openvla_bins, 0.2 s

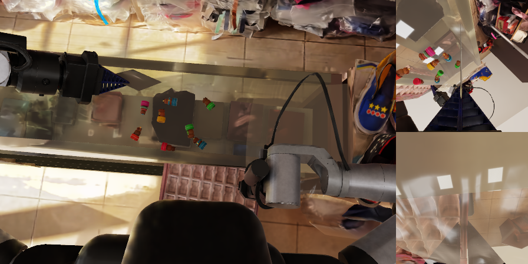R 167 184 907, -1 28 96, 99 15 -3, 12. L -177 -120 782, 79 -1 62, 31 -86 -41, 2. Camera 875, 0 -20 -98

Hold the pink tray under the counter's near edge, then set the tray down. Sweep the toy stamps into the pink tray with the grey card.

122 126 128 128 128 127 0 129 128 127 124 126 126 0
